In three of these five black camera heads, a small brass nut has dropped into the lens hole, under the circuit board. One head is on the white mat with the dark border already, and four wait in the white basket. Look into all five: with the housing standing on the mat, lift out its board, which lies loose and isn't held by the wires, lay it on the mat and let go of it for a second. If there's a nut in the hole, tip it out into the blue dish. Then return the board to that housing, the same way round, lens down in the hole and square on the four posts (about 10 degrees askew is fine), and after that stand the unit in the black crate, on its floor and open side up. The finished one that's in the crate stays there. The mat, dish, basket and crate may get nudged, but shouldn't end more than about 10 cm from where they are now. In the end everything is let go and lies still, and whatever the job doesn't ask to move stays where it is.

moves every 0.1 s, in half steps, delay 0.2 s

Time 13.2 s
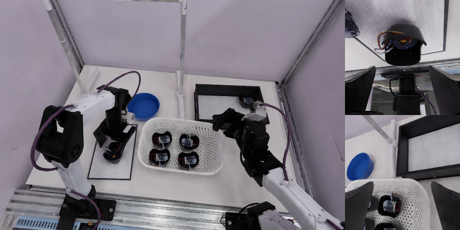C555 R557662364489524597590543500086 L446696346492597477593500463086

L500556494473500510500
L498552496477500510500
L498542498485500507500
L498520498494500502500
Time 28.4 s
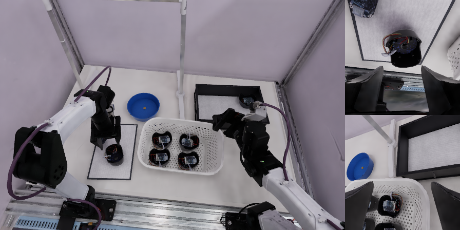C555 R557662364489524597590543500086 L442692349503600503600497507061

L440516595560572499500
L453528588556568495500
L475536566542550497500
L492532553532534497500
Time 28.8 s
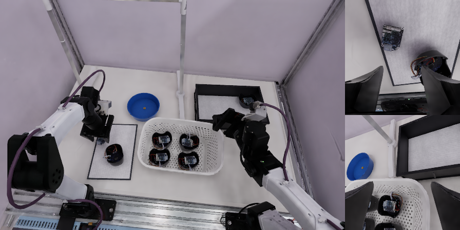C555 R557662364489524597590543500086 L432696357507598520598497481061

L504514546526520500500
L505504536520512498500
L504500528514508499500
L504498522512504499500
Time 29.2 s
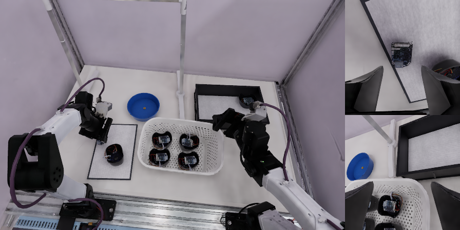C555 R557662364489524597590543500086 L429701362513595530594498466061

L503498518510504499500
L503498516508502499500
L503498512506502500500
L503498508
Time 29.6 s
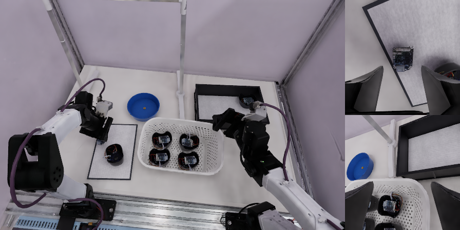C555 R557662364489524597590543500086 L429701364513594532593499464061

hold
hold
hold
hold
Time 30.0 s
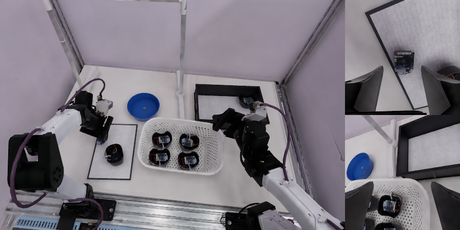C555 R557662364489524597590543500086 L430701365513593534593500464061

L504512500
L508522499
L506536500
L502542502
L499536506
L499528510
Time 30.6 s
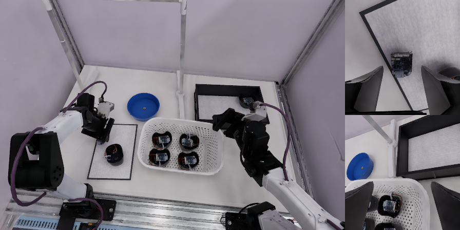C555 R557662364489524597590543500086 L430706364514594533593499463061

L497514512
L497506510
L499502506
L498502504
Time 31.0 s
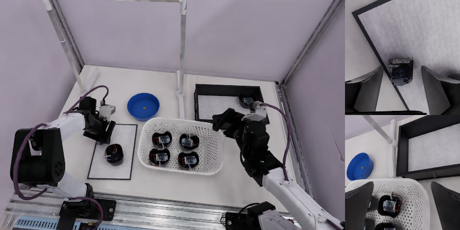C555 R557662364489524597590543500086 L431709365514593533593499463061

hold
hold
hold
L498500498500500500463
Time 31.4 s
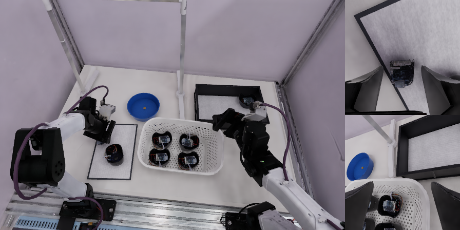C555 R557662364489524597590543500086 L431709365514593534593500463061

L498500498500500500463
L498500498500500500473
L498498500500500500490
L498498500500500500490
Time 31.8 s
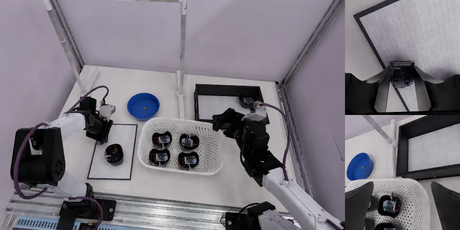C555 R557662364489524597590543500086 L431709365514593534593500463035

L500498500500500500490
L500484498506500500490
L500470498514500501490
L503428490530496500490
L509386487548492500490
L525388468541464491490
L546414446522440480490
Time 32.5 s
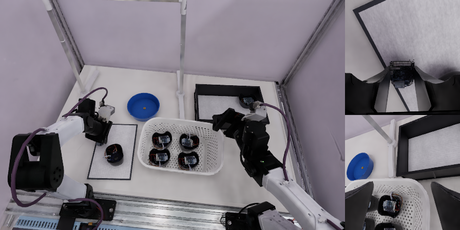C555 R557662364489524597590543500086 L431704363514590542593503464035

L558466419499420468490
L556502403483406459490
L546518406479404464490
L537518419479404470490
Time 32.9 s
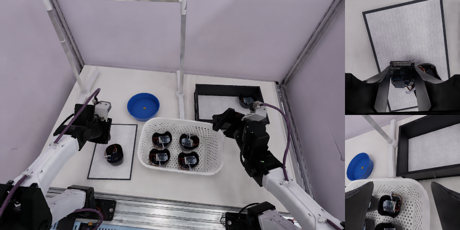C555 R557662364489524597590543500086 L441692355513582556599494487035

L516526453479426486490
L498534476476448500490
L481528494483466507490
L482514499491478509490
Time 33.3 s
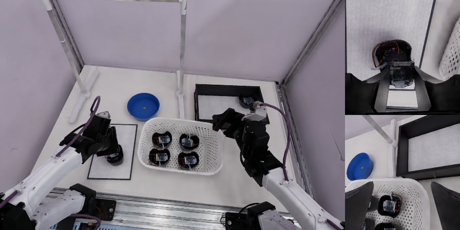C555 R557662364489524597590543500086 L449695345506587550597482519035

L484492505500486506490
L487486507504490506490
L487486507504492506490
L487486507504492506490
